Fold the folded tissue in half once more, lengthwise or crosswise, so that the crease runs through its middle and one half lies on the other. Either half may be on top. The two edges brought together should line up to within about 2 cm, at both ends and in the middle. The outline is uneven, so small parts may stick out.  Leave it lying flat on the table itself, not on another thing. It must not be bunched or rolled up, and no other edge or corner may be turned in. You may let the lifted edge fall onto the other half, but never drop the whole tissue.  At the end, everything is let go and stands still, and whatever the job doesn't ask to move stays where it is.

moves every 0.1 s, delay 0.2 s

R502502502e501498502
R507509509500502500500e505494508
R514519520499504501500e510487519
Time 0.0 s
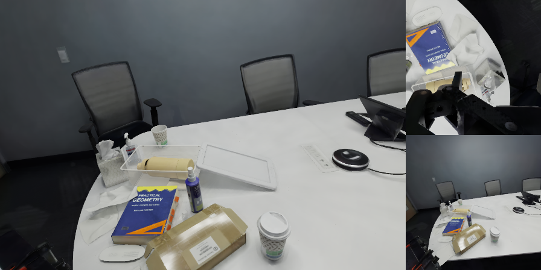C528 R366522383499598519410491542088e357470251

R523533533499507501500e518478532
R532548543498510501500e525471547
R537565550497512501500e532467562
R537581553495513501500e538466575
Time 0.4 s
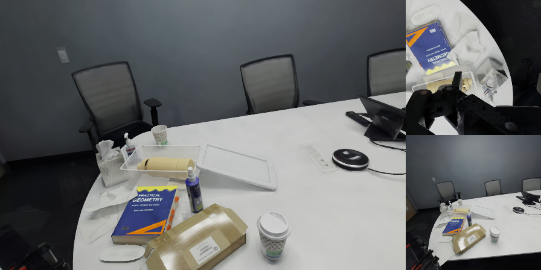C528 R371529389499598519412490547088e360467257

R536596552495514501500e541469587
R532609548494514501500e542476597
R529621539494513500500e541485605
R524629529494512500500e539496609
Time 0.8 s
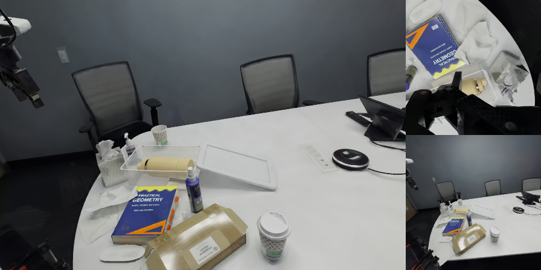C528 R383554402501599515419492559088e369459278

R518633516494511500500e535507611
R512633503494510500500e530518610
R507629490495509500500e525528605
R502622480496508500500e520536598
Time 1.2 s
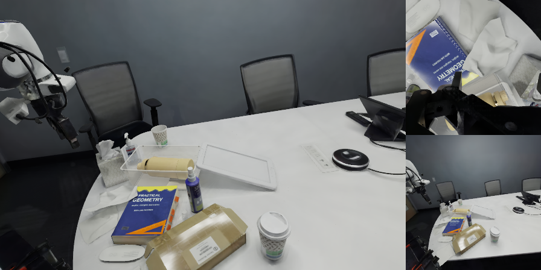C528 R389593407502600508427495568088e378459307

R498611471496507500500e516541589
R495598466496506501500e511544578
R494583464497505501500e507543566
R494567467498504501500e504540554
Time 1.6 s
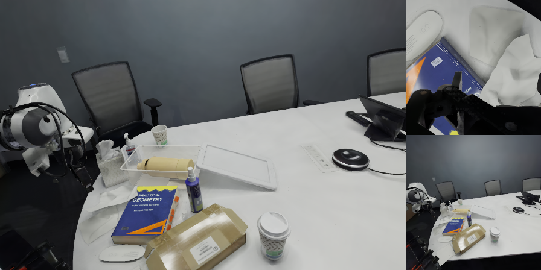C528 R389627397501600503432499573088e384468333

R495550473499503501500e502533540
R497532482e500523526
R499516492e499512514
R500505499
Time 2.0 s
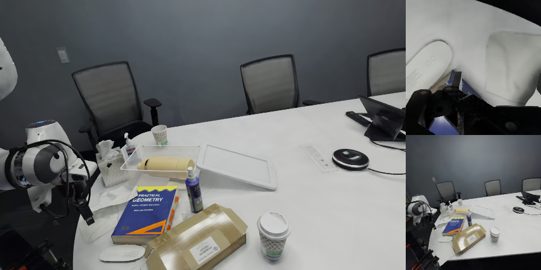C528 R388645387499600499434500575088e385478347

R500499503
R500498504
R501498504
R501498503
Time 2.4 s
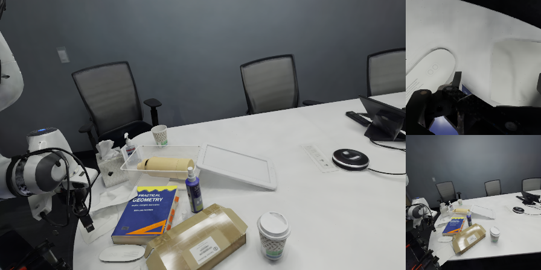C528 R388647386499600499435500576088e385480350

R501498502
R500499501
hold
hold
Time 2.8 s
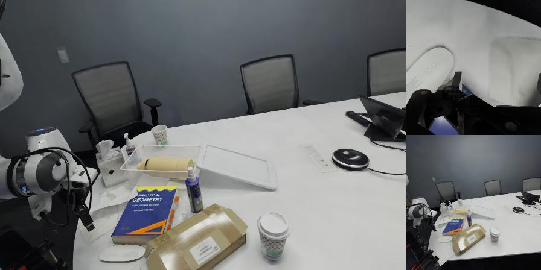C528 R388647387500600500435500576088e385480350

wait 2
R501501501500500500494
R502504502500500500494
R503510504500500500478
R505517506499499500483
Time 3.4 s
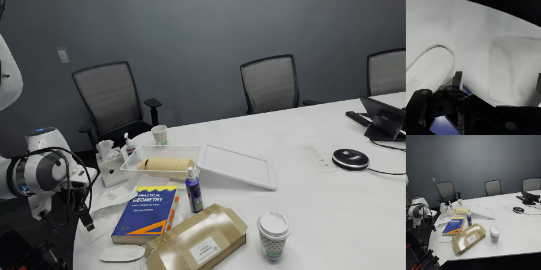C528 R388647387500600501435500576081e385480350

R506524508499499500466
R507530510499499500476
R507533510500499500468
R507535510500498501477
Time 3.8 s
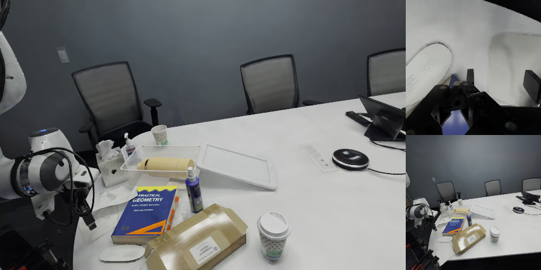C528 R389650389500600500435500576053e385483353

R506534507500498501481
R504532505500498501490
R504527504500499501495
R503523502
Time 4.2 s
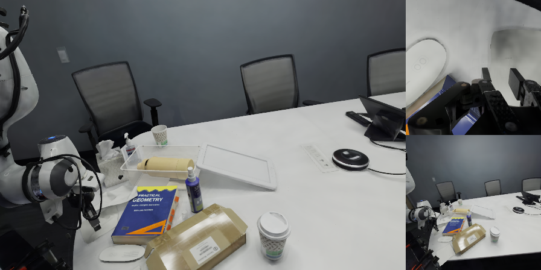C528 R390657391501600500434500575024e386489358

R503520502
R502518501
R502517500
R501514500
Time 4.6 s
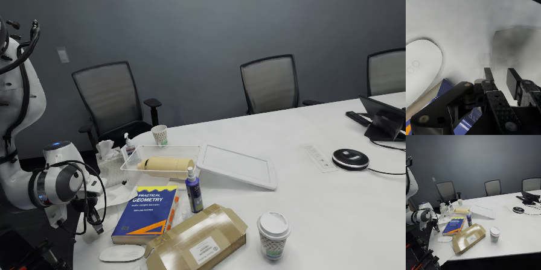C528 R391662392501600500434500575024e386494361

R501514500
R501514500
R501512500
R501510499
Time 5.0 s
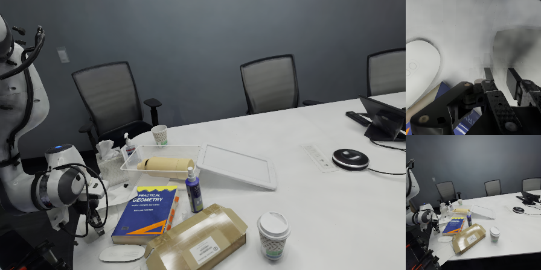C528 R391664392500600500434500575024e386496362

R501508499
R501507499
R501506499
R501506499
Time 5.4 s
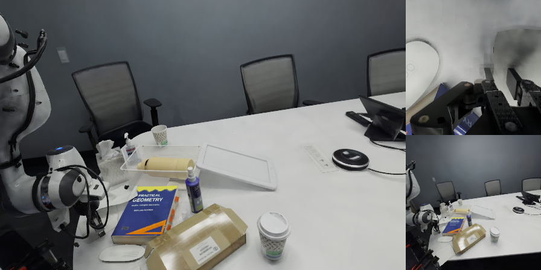C528 R391665392500600500434500575024e386497363

R501506499
R501505500
R501503500
R501503499
R500503499
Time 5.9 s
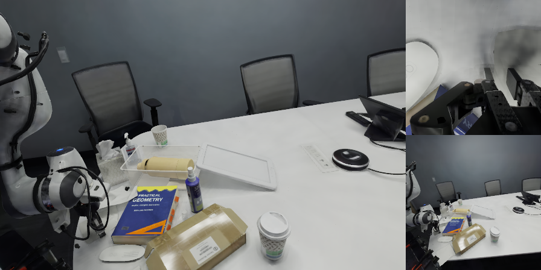C528 R391666392500600501434500575024e386498364

R500503499
R500502499
R499502499
R499502499
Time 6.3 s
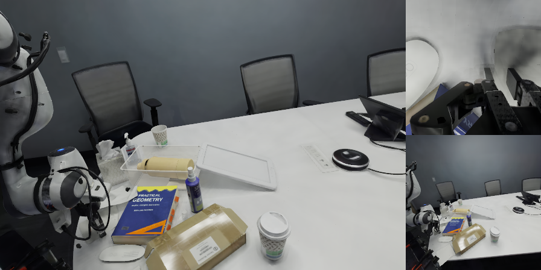C528 R391666392500600501434499575024e387498363

R499502499
R499502499
R499502499
R499502499499500500476
R499502499499500500476
R499502498499500500479
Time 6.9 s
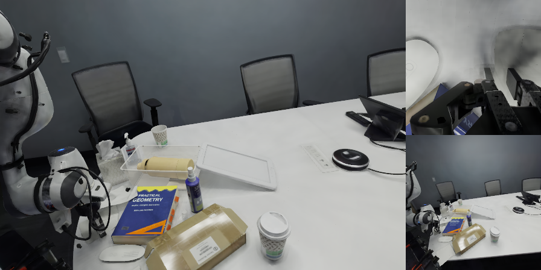C528 R391666392500600501434499575022e387498364

R500502497499500500488
R500501498499500499492
R500501498499500499492
R500501498499500499492
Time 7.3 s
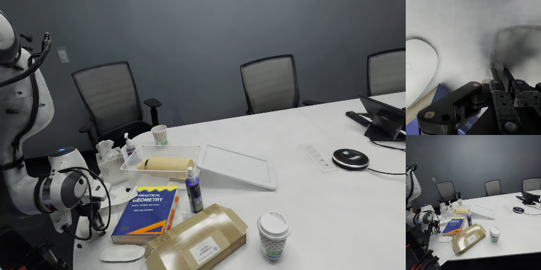C528 R391666392499600501433499575009e388498364

R500501498
R500501498
R500501498
R500501498
R501498497499498499492
R502495497499496499492
R505487495499491499492
R507479494499486499492
R510474492498482497492
R512468490496480495492
R511466490495479492492
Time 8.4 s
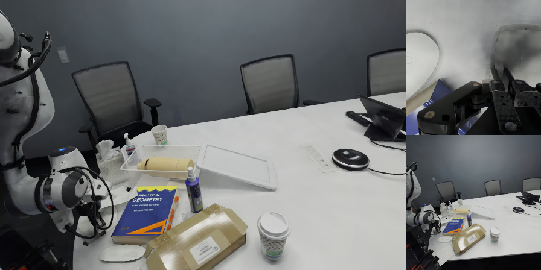C528 R392666392500600501426499567009e387498363

R509465491493478489492
R505466491493478487492
R503468491493478487492
R502470492493479487492
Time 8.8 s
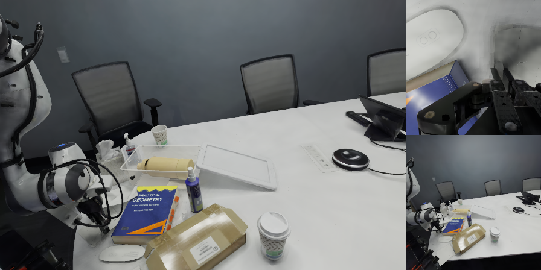C528 R397661391508600497414508550009e382494362

R504471491493480488492
R504474492494484490492
R503476493496488492492
R502478494497493495492
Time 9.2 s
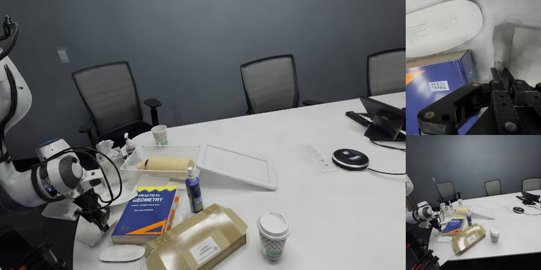C528 R398658390520598494407521530009e371492360

R501480494498496496492
R500482495499498498492
R499482496
R498482496
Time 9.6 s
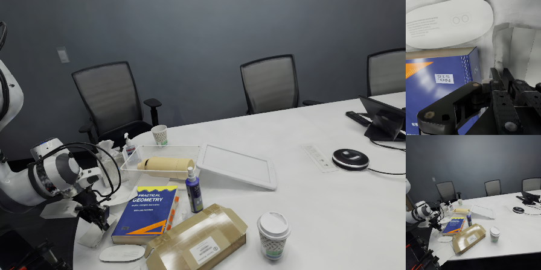C528 R399657389524597494406524525009e367491360

R497483496
R496483497
R496486499
R497490501
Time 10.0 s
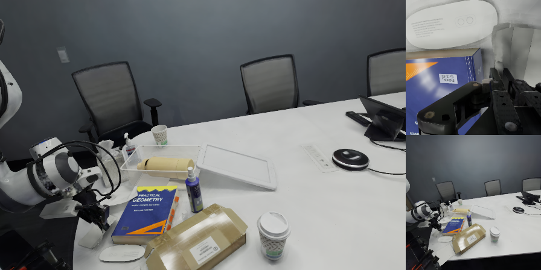C528 R399655388525597493406526523009e366490358

R498495501
hold
R501503501
R501504501
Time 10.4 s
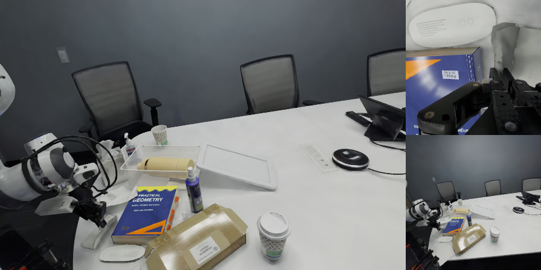C528 R398651388525597494406525523009e366487356

R501504501
R501504501
R501504501
R501504501
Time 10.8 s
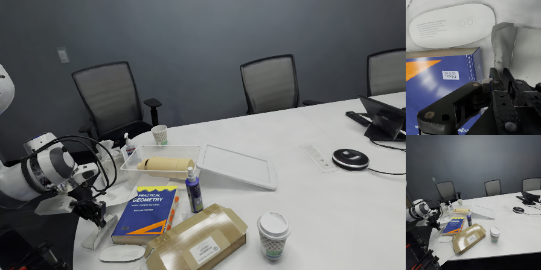C528 R398651388524597494406525524009e366487356

R501504501
R501503502
R500502503
R500502504
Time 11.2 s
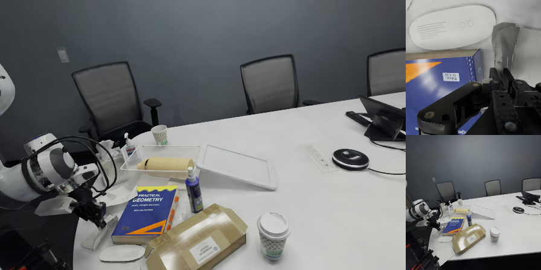C528 R398652388525597493406526524009e366487356

R500501503
hold
hold
hold
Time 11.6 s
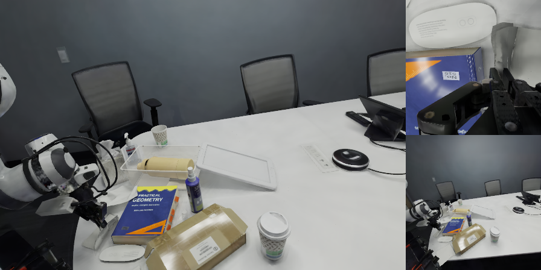C528 R399652388525597493406526524009e366488357

hold
R498500500500500498492
R497500500499500495492
R494500501497500488492
R493500501495499483492
R492499502493500477492
